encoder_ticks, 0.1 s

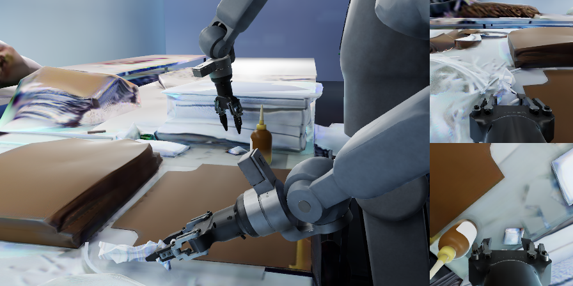R joints 66 77 -145 90 99 -35 -34, 448 -311 92, -15 -19 -97, 82 -57 -2, 63. L joints 123 -22 -42 -118 -63 -15 -24, 389 411 41, 88 4 -47, 4 -100 0, 39. Camera 101 989 398, 29 -92 -25, -95 -30 -1
2803,2924,403,3071,3170,1651,1667,63,3447,1801,1575,710,1330,1879,1773,39

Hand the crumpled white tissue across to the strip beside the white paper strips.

2793,2925,392,3062,3181,1647,1675,64,3430,1797,1593,727,1333,1875,1781,0
